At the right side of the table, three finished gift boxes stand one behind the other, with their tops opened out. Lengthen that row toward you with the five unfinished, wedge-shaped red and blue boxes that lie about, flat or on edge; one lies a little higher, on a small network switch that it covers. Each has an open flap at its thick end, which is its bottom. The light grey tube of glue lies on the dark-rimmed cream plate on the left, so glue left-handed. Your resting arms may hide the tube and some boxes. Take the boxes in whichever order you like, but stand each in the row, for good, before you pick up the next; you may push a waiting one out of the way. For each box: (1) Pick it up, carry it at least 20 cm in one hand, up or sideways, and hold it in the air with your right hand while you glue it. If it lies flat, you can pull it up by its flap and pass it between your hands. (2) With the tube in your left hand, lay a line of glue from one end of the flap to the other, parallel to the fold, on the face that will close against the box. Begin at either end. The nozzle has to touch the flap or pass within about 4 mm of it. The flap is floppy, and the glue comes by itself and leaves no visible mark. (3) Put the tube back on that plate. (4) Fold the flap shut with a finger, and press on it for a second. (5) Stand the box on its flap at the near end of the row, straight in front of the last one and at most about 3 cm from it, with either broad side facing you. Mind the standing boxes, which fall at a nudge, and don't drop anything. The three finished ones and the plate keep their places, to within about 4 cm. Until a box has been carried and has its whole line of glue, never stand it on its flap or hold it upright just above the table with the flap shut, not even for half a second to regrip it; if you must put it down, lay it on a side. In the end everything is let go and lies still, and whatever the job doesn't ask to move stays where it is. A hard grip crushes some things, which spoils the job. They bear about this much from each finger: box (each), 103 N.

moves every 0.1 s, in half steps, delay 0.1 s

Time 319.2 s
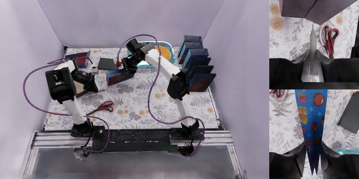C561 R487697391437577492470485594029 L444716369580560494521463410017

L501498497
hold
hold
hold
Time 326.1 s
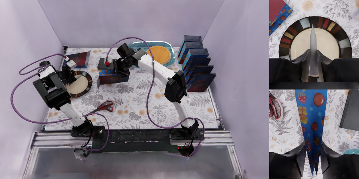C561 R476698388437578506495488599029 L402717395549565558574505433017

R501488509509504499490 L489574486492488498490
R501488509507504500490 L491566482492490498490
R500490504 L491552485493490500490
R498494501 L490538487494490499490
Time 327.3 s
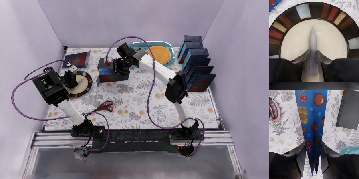C561 R476696389437577511497484599029 L401730394546567558578501437034

L502504496
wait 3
L506484494496500498500
L510468486494500494500
L516438488495500496508
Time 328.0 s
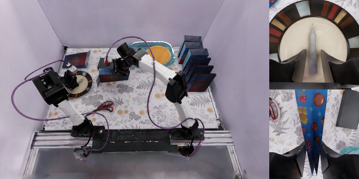C561 R476696389437577511497484599029 L401731392547568557578498437036

L516408492499500498508
L510398501506500501506
L524394497509502504510
L544404484508504502510
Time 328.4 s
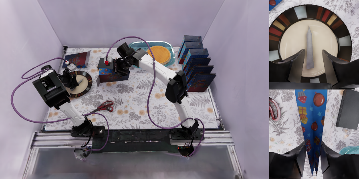C561 R476696389437577511497484599029 L402721391546568557579498438046

L558412476506504499508
L570414469508506498510
L577424462508508498510
L578434459507508496507
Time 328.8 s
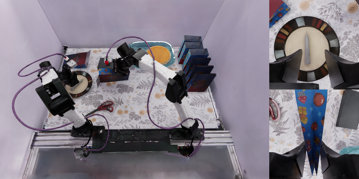C561 R476696389437577510497484599029 L408709388545566560578503438062

L581434460511510495513
L581432460514510496512
L581434460516512495509
L581430460517512494515
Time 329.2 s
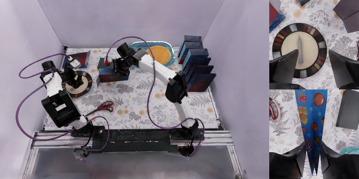C561 R476696389437577510497484599029 L417701383545564562576508436074

L579430461519514493515
L576434460519514493511
L571440466517512494500
L562448471513510494500
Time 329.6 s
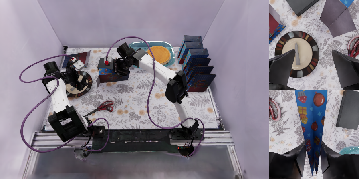C561 R476696389437577510497484599029 L425691377547558566574516434089

L555456478510510494500
L545464482507508493500
L537470484506508494500
L530474488504506495500
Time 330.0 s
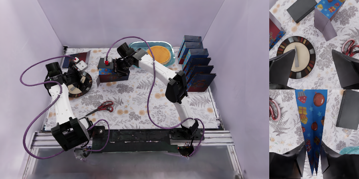C561 R476696389437577510497484599029 L432685374549555568572519433089

L530478491505508497500
L529478494505508497500
L530478496506508499500
L530478496506508499500
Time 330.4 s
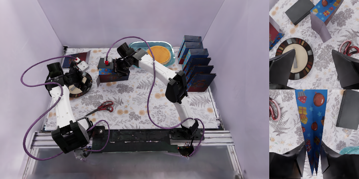C561 R476696389437577510497485599029 L434684373550554568571518432089

L530478496506506499500
L522482498506504501500
L513484499506504501500
L507488503
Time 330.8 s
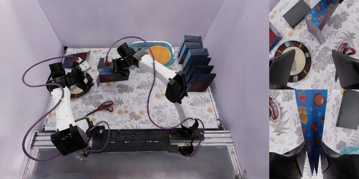C561 R476696389437577510497485599029 L438682372553553567570518431089

L502490503
L505490504
L505490504
L504490502
L502490503
L500490504
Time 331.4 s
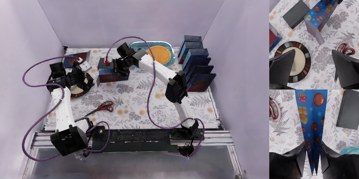C561 R476696389437577510497485599029 L438682372553553566569518430089

L500490504
L499492503
L499492503
L499494503
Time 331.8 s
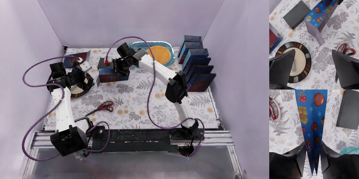C561 R476696389437577510497485599029 L438682372553552567569519430089

L499494503
L498494501
L500496500
hold
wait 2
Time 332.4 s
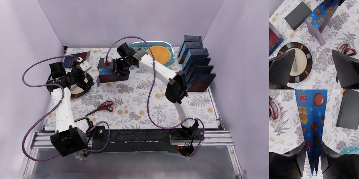C561 R476696389437577510497485599029 L438681372553552567569520431089

L504508518503496501500
L507514538506494501500
L524536546503498501500
L534564545496500498500
L517564539492500498500
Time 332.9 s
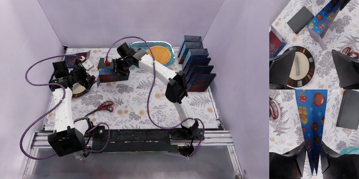C561 R476696389437577510497485599029 L443682377554549568567524429089

L492548536493496497500
L461524540497492499500
L447510540497490499500
L451496547500492500500
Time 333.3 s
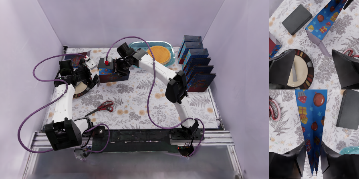C561 R476696389437577510497485599029 L441689382554553566568519429089

L459482556506496501500
L477486540
L491490539
L501490537
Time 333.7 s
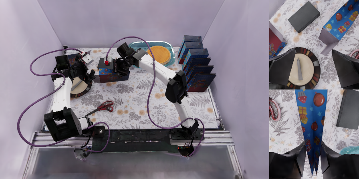C561 R476697389437577510497485599029 L436687388552553567570519431089

L505490539
L511494533
L517498524
L516500518
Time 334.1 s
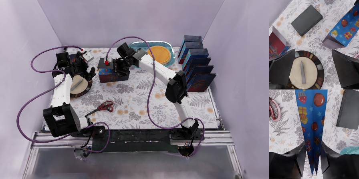C561 R476697389437577510497485599029 L438686393553552567569521430089

L512502516
L508504514
L509506511497496499500
L514508510
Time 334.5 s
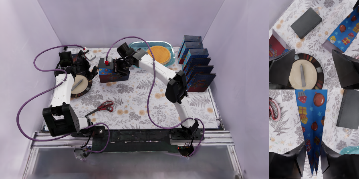C561 R476697389438577510498485599029 L440686394553551568569522430089

L512508509
R496498500 L510506508
R494498499 L509504506
R493498497 L508504505
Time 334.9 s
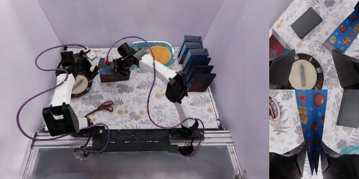C561 R477697389438578510498485599029 L441686394551552568569522431089

R493498497 L508504505
R493498497 L508504505
R493496497 L507502503
R492496495 L506502501
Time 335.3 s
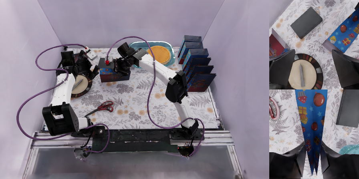C561 R477697390439578511499485599029 L441686395551553568570521432089

R491496494 L506502501
R491496494 L504502500
R492496495 L504500500
R492498495 L504502500
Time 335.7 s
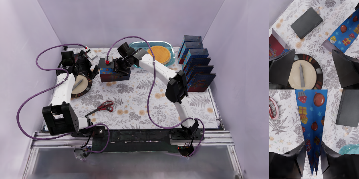C561 R477697390439578512499485599029 L441686395551552568570521432089

R491498494 L506502499
R491498494 L506502499
R491498494 L505500497
R491498494 L505500497
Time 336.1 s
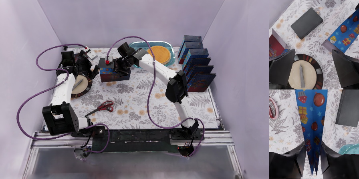C561 R477697390439578512499484599029 L441686395551552568570521432089

R491498494 L505500497
R491498494 L505500497
R491496494 L505502497
R491496494 L495502491499506498500
R491498494 L485502488499508498500
R520504497501500490490 L464500487499508498500
R548512498504504479490 L445496487497506499500
R580504496507506470490 L438494491497500502500
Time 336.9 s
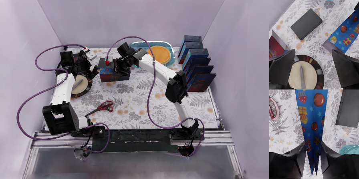C561 R476697388438578510496484599029 L439687395554550567569520430089

R614498498510512459490 L441490496499496506500
R644484501513518452490 L449488497500496507500
R626466507514518461490 L461494494500496507500
R631452504517516463490 L459498506499490510500
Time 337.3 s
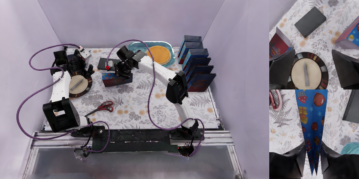C561 R484699385449585510493484598029 L433685397553549569570521431089

R637454498516516462490 L461500517501486513500
R651462489515516456490 L458502531503482517500
R635468494513516459490 L457502529503482517500
R637466493511516458490 L457506541503476517492
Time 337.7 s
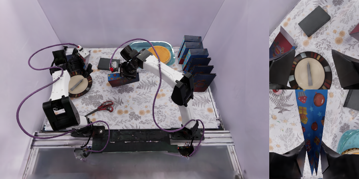C561 R492695382456589514491480598029 L431686399550549571571524434089

R642470490512516455490 L458510550506470517492
R656472482512514450490 L458516561507466519494
R641472486510514456490 L458518550506468517500
R644466486510514456490 L454524552505464516493
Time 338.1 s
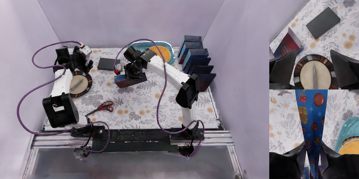C561 R503692379467593517489479597029 L430686407543548577574531440082

R646468485510514456490 L452528555508462516493
R658474478509514450490 L454530566510460517494
R644476482509514454490 L455526553508464514500
R647472482509514454490 L450524557509462515493
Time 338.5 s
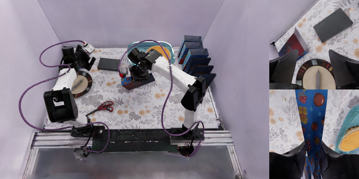C561 R515689374480596519486478597029 L430691417531545583579536450075

R651472482510514452490 L448520560510460517494
R662474477508514448490 L450526568510458520495
R641476486507514454490 L452522548506464517500
R621476494506514461490 L451508530504470514500
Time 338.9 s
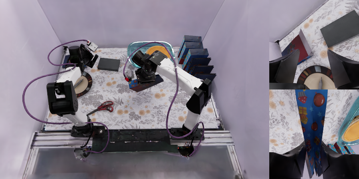C561 R526687370491597521484478596029 L429697426520544587582541460069

R626478491507514458490 L445496536509466515494
R642480483506514452490 L449500550512464519494
R662476473507516446490 L451512565511460521500
R641470481508514453490 L454504552509466518500
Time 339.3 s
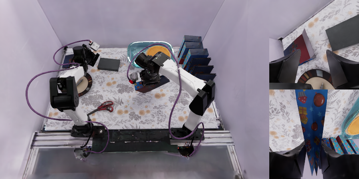C561 R534688368501598521484479596029 L428701431511543590583545468063

R619470488508512460490 L450482538511470514500
R622474488506512456490 L446470538515468517500
R641480481503514449490 L450474552516464518500
R662478473504516441490 L454488563515460521500
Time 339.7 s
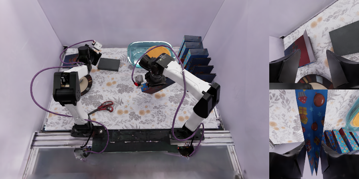C561 R543687366510597522483480597029 L427702437502539592584550477063

R641472477506514449490 L457492545510466517500
R614468484507510458490 L453484527508470514500
R617470484505510455490 L449478527510470513500
R637476479502512447490 L452480541514468515500
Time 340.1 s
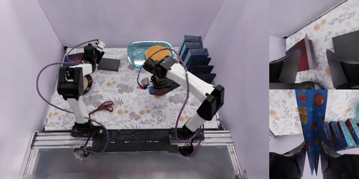C561 R552687363520595522483481597029 L427705442494537593583554484063

R655478473503514440490 L457494548514466515500
R664474472502516435490 L457508541508468514500
R665470474503516432490 L452508532507472512500
R651468478503514437490 L445492525506474510500
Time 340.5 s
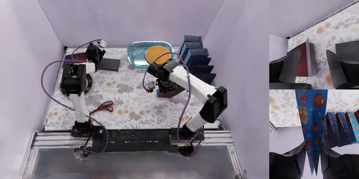C561 R565689360537591520486485598029 L428710449486534593582557492063

R650470480503514432490 L448480518508476509500
R649470483502514431490 L451474512505480509500
R633468486502512435490 L453472508505482509500
R632472496502514435490 L455476504502482508500
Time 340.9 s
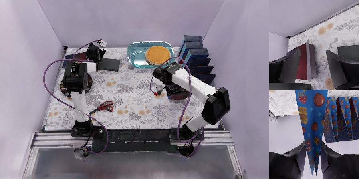C561 R578692358552584516489488599029 L426710451483532593582557495063

R628476506504514434490 L455480504502484508500
R615478507503512440490 L457480503502484508500
R604482513499510442490 L462484503501486506500
R589482518496508448490 L468492498500488507500
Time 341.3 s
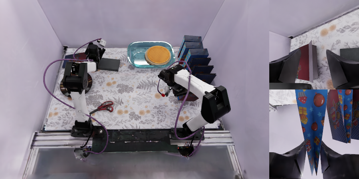C561 R591695358568573510497489599029 L425707452480530593581558499063

R584484519493508450490 L474500495496492505500
R579482514492508453490 L482506494496496505500
R572478510492504456490 L493508497
R560472505492500460490 L501506497
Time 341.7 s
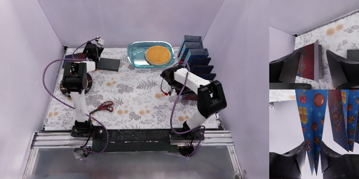C561 R596698362573568506501490600029 L421707451475529592580560503063

R556468503491498463490 L504506500
R551468503490498464490 L504506500
R551470503490500464490 L504504500
R550472502488500465490 L504504500
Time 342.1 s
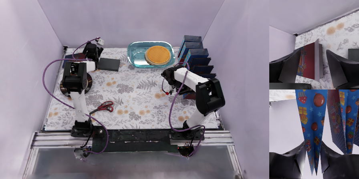C561 R599700364576565505502490599029 L421707451475530592580560502063

R550472505489500467490 L504502500
R546468502490498469490 L504502500
R545464500490498469490
R543460497490498469490
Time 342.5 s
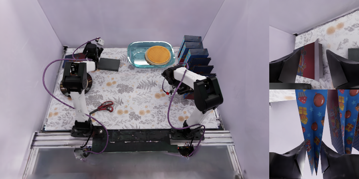C561 R600702365576564503503491600029 L421707451475530592580561502063

R543456494490498469490
R542456493490498469490
R541454494493498469490
R538456493491498470490
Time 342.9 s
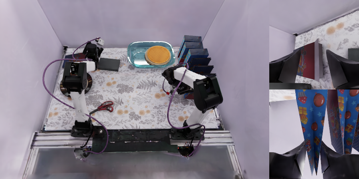C561 R601702365577563503504491600029 L421707451475530592580561502063

R529460494490496473490
R520466495491494477490
R512474497494494483490
R509480499498496489490
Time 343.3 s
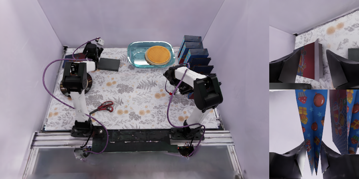C561 R604699365582557501503495600029 L421707451475530592580561502063

R504490500500498493490
R502496499
hold
hold
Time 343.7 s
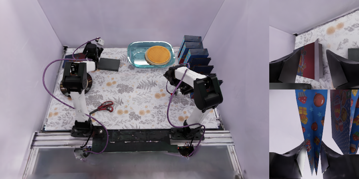C561 R605696365585553502501496600029 L421707451475530592580560502063

R499504498
R499504498
R497504499
hold
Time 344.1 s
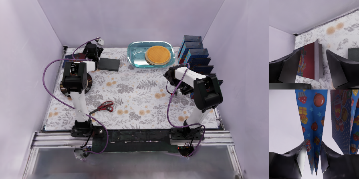C561 R605696365585552502501496600029 L421707451475530592580560502063

hold
R498510513
R498520523502498503490
R499530524
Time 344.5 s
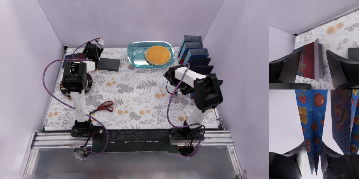C561 R605697365585552501501495600029 L421708451475530592580560502063

R498536523
R499532517
R500530512500498500490
R501528509
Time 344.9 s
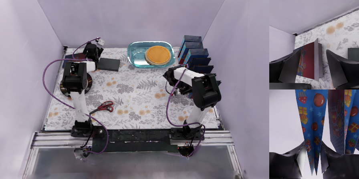C561 R605701366585553502501494600029 L421708451475530592580560502063

R501524509
R501522509
R501520509
R500520507
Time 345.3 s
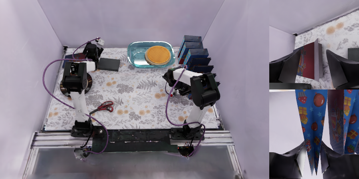C561 R605704366585553502501495600029 L421708451475530592580560502063

R501520506498498501490
R500516507
R501512509
R501508509
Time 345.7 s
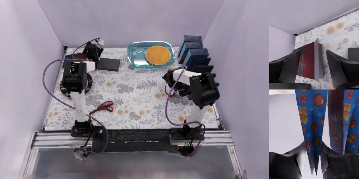C561 R605705366585553502501495600029 L421708451475530592580560502063

R500508507
R501506506
R501506506
R501506506
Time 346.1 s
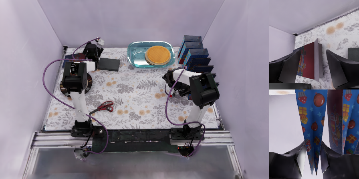C561 R605706367585553502500495600029 L421708451475530592580560502063

R500504504
R499504503
R499504503
R499504503
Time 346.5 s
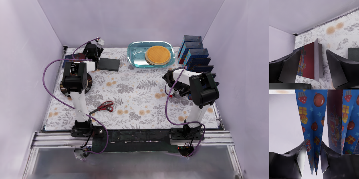C561 R605706367585552502500496600029 L421708451475530592580560502063

R499504503
R499504503
R499504503
hold
R498504501503502501524 L497508495489492505495
R498504501503502501524 L495518491479484511495
R498504501503502501523 L499518494473480514493
R499496498 L506508501473478517500
R500492496 L510498508477482516500
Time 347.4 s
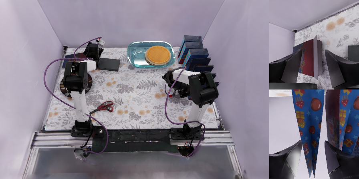C561 R605707368585553502500495600051 L422710451469536588577563501056

R500492496 L508494509482482516500
R490486492 L499496503484486512500
R484480489 L493500497487488510500
R475474490 L490500495491492508500
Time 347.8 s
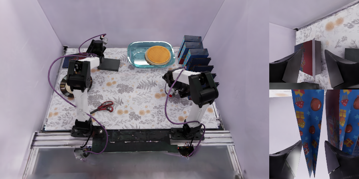C561 R605707367585553502501495600051 L424710453464539584575567501055

R466468495500498500500 L492496498494494506500
R460464499500496500500 L494492501496496505500
R460464499502496499500 L494490501498496504500
R461464494500496500500 L497490502
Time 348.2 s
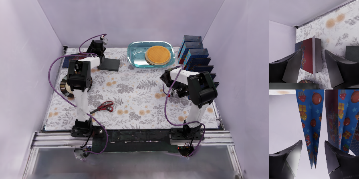C561 R601704367585552504499494600051 L423710452462541583573568500055

R461464491502496499500 L498494501
R449462494500492500500
R437458494501488502500
R423458508503486512508
